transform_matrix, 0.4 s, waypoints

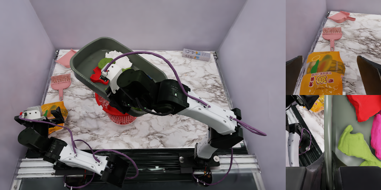R 136 98 391, 41 73 -54, 86 -51 -4, 8. L 194 420 202, 98 19 -2, 19 -98 -1, 104. Camera -174 22 958, 51 -5 -86, -3 -100 4
right matrix: 0.308 0.856 0.414 0.136 0.447 -0.515 0.732 0.098 0.840 -0.040 -0.542 0.391; gripper: 0.008
left matrix: 0.021 0.186 0.982 0.194 -0.001 -0.983 0.186 0.420 1.000 -0.005 -0.020 0.202; gripper: 0.104

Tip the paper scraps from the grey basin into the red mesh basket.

right matrix: 0.323 0.898 0.299 0.101 0.360 -0.409 0.838 0.152 0.875 -0.164 -0.456 0.405; gripper: 0.000
left matrix: 0.020 0.185 0.982 0.194 -0.004 -0.983 0.185 0.420 1.000 -0.007 -0.019 0.202
